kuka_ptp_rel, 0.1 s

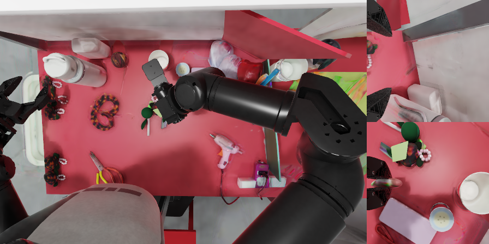R joints -78 -46 109 -112 -132 40 -56, 285 -148 76, -1 0 -100, 48 -88 0, 10. L joints 30 7 24 -131 -2 41 -38, 375 334 125, 78 -22 -58, -27 -96 0, 92. Camera 296 -203 848, -10 4 -99, -1 -100 -4

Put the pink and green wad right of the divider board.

R: PTP_REL {A1 0.12, A2 -4.18, A3 -1.79, A4 -3.23, A5 -0.56, A6 1.92, A7 -1.13}
R: GRIP(0.0)
